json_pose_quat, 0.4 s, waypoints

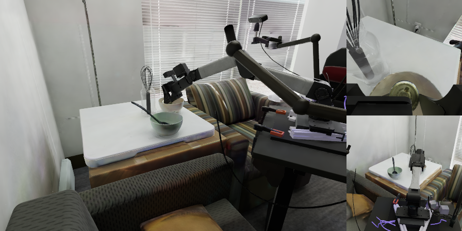R 699 -31 57, 81 -4 -58, -4 -100 1, 62. Camera 136 860 407, 47 -79 -38, -86 -51 -1
{"arm": {"position": [0.699, -0.031, 0.057], "rotation": [0.013, 0.888, -0.018, 0.459], "gripper": 0.062}}

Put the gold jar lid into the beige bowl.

{"arm": {"position": [0.694, -0.034, 0.050], "rotation": [0.016, 0.896, -0.021, 0.443], "gripper": 0.040}}
